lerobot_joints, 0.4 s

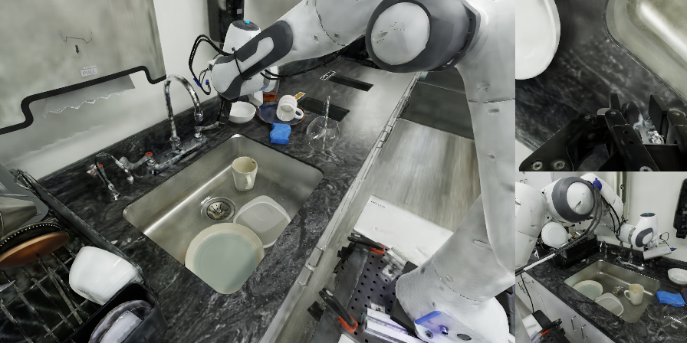R joints -3 36 -8 -93 8 148 -54, 763 -133 84, 32 -6 -94, -58 77 -25, 33. Camera 214 455 542, 41 -64 -66, -81 -59 7
{"j1.pos": -3.0, "j2.pos": 36.0, "j3.pos": -8.0, "j4.pos": -92.8, "j5.pos": 7.5, "j6.pos": 148.2, "j7.pos": -54.4, "grip.pos": 38}

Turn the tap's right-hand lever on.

{"j1.pos": 3.1, "j2.pos": 30.8, "j3.pos": -11.6, "j4.pos": -102.4, "j5.pos": 10.0, "j6.pos": 153.1, "j7.pos": -37.4, "grip.pos": 37}
